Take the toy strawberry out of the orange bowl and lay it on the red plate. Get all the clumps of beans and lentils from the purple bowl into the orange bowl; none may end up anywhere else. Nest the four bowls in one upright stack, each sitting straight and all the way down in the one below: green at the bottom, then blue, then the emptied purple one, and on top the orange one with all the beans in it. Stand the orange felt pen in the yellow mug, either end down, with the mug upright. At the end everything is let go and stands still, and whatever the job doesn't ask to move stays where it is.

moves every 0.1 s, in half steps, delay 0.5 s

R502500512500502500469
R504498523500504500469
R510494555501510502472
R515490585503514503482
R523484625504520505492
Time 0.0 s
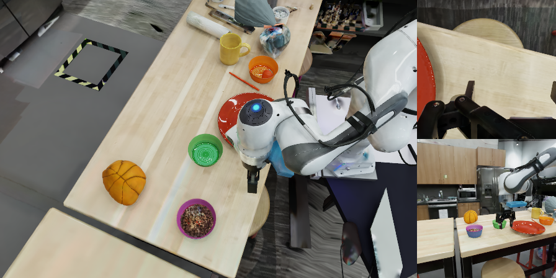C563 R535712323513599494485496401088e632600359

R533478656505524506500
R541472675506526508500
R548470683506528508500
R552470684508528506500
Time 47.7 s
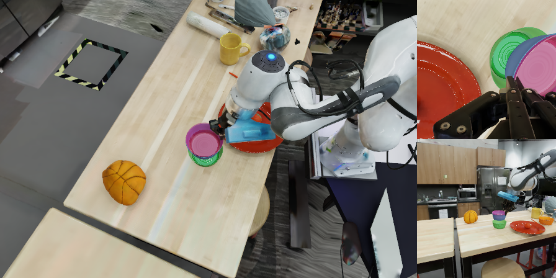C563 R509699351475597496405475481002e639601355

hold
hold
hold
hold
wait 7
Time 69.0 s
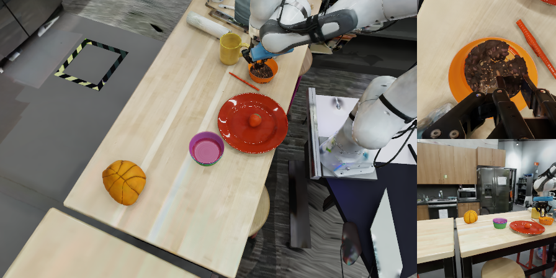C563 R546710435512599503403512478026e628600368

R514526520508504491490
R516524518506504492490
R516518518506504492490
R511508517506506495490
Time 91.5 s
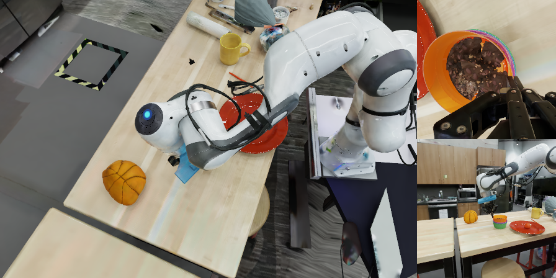C563 R486708340522596519428529438001e584613360

R504500505500500503520
R505496503498500501518
R507498502500500500509
R506500500
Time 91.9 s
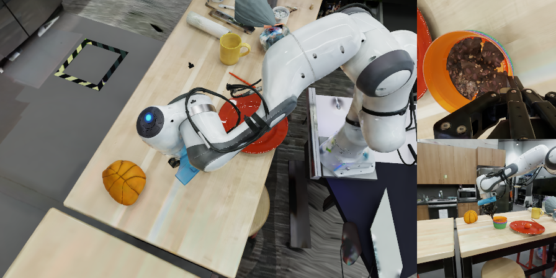C563 R486710339521596519427528437001e583613360

hold
hold
hold
hold
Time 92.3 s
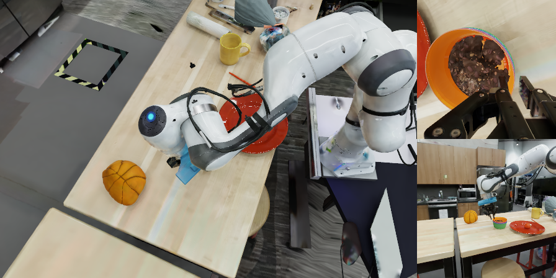C563 R486710340520596519427527437021e584613360

hold
hold
hold
hold
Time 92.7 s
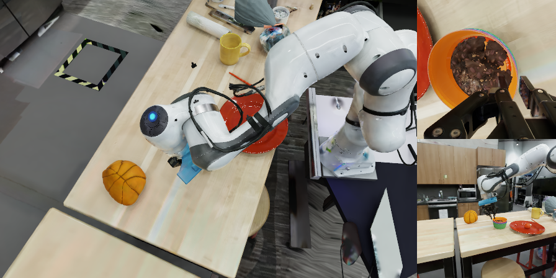C563 R486710340520596519427527438022e585612360

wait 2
R496488495
R495478494
R491452492
R488428492
R503428516499498498500
R515440540497496500500
R540466581494494500500
R560488614493492501500
R577504642491490502500
R586512656490488506500
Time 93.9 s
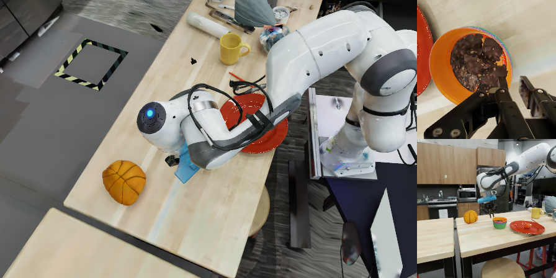C563 R484705339518597519426526438022e585612360

R593514658491488508500
R597512654489488509500
R597512651491488511500
R596512647491488511500
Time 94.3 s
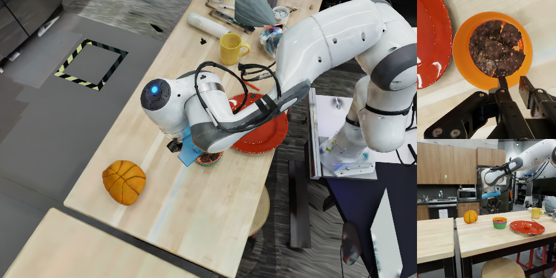C563 R487699350517597517427524436022e592608362

R593512646491486511500
R589512645491486511500
R586512644491486511500
R584514644492486509500
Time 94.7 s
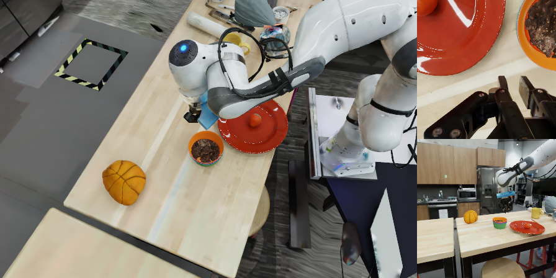C563 R498701375513598512429518432022e605603365

R580514640492486509500
R576512638492486509500
R563510620494488508500
R554508604494488508500
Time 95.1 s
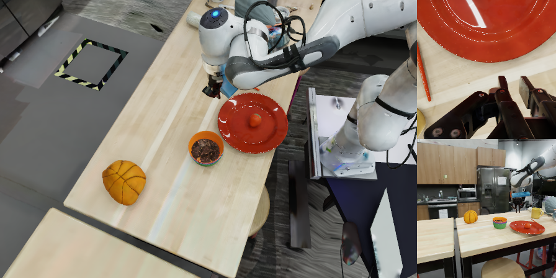C563 R510702399508599508431511429022e617600367

R535506572497490505500
R522504547498490504500
R509504523500492503500
R502504509500494500500
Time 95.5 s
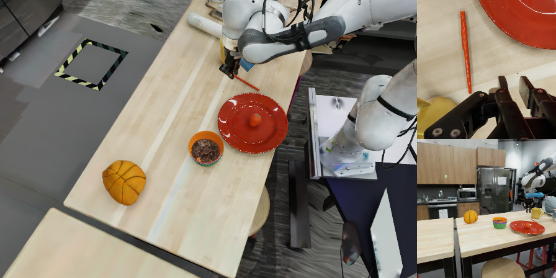C563 R522704421503600503433505426022e622600369

R498504504
R497504503
R497504503
R497504503
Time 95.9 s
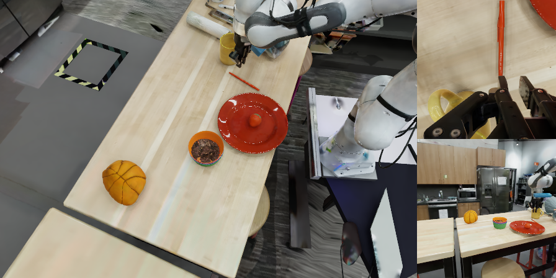C563 R529705433500600501435501424022e624600370

R497504503
R497504503
R498504504
R497502503
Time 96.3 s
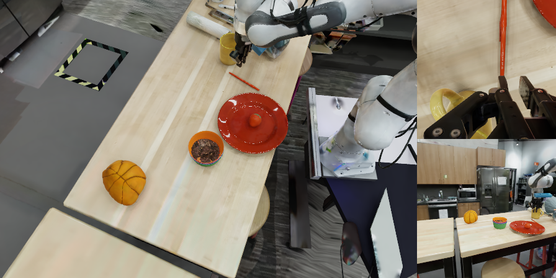C563 R529705434500600501436501424022e624600371

R497502503
hold
hold
hold
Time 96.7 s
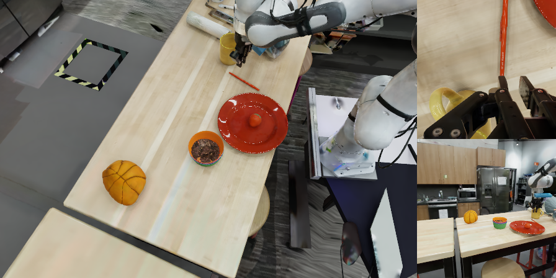C563 R529705434500600501437501422022e624600370

hold
R498508501
R498520501
R500550503
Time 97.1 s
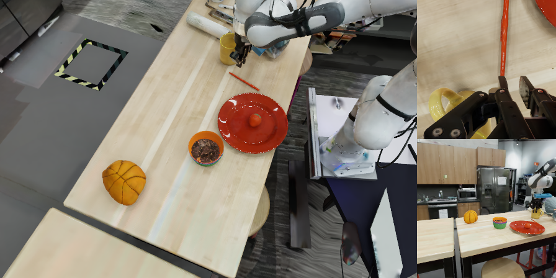C563 R529705434500600501437501422022e623600371

R501576502500498500500
R504592499
R506598498
R507580496
R507560496
R506540498
R506528498
